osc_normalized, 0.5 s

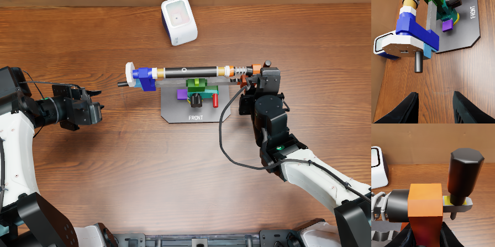R 408 -145 152, 94 0 -34, 0 -100 0, 21. L 344 250 193, 46 -68 -58, -82 -7 -57, 32. Camera 49 44 896, 31 -1 -95, -2 -100 0

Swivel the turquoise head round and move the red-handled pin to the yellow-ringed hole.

[-0.139, 0.021, -0.009, -0.001, 0.016, -0.244, 1.00, -0.272, -0.088, -0.078, -0.049, 0.335, 0.207, 0.35]
